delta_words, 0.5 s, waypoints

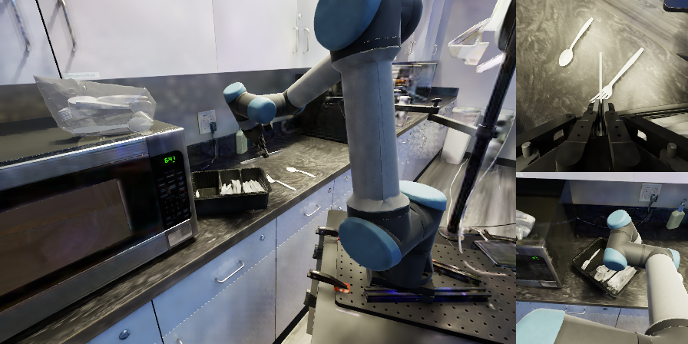R 22 341 952, 36 87 34, -1 37 -93, 3. Camera 493, -1 41 91, 100 2 0

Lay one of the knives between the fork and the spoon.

R right 12 up 3 away 5 tipaway 4 cw 9 tipleft 1 close 3
